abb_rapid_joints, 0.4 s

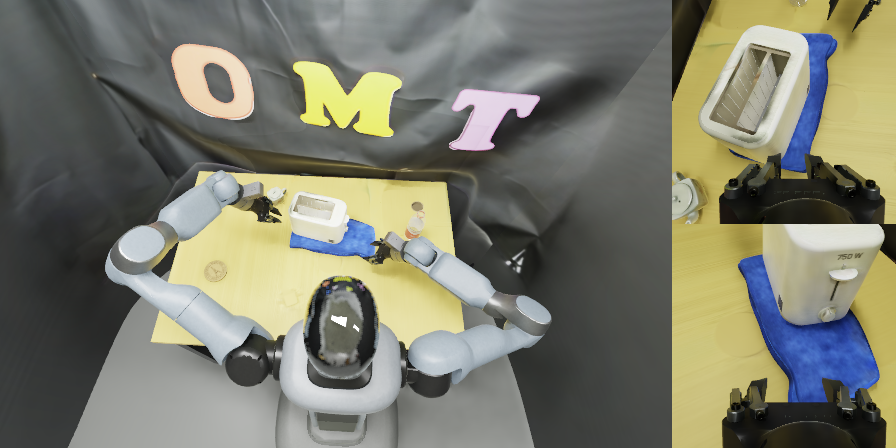R joints -10 31 -39 110 47 -41 -16, 467 -87 103, 34 51 -79, 89 -46 9, 61. L joints 105 41 -55 -90 -64 6 49, 524 247 234, 17 -44 -88, -98 -14 -12, 26. Camera -131 -2 1404, 48 3 -88, 5 -100 0
T_ROB_R: MoveAbsJ [-10.2,31.4,-39.3,110.5,46.8,-41.4,-16.2], vmax, fine, tool0;
T_ROB_R: g_MoveTo 60.6;
T_ROB_L: MoveAbsJ [105.3,40.5,-54.8,-89.9,-64.4,6.3,49.1], vmax, fine, tool0;
T_ROB_L: g_MoveTo 26.3;

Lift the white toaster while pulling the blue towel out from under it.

T_ROB_R: MoveAbsJ [5.9,35.5,-53.5,103.8,46.5,-41.0,-25.3], vmax, fine, tool0;
T_ROB_R: g_MoveTo 59.8;
T_ROB_L: MoveAbsJ [113.3,51.7,-59.1,-74.9,-64.7,0.6,58.6], vmax, fine, tool0;
T_ROB_L: g_MoveTo 26.0;
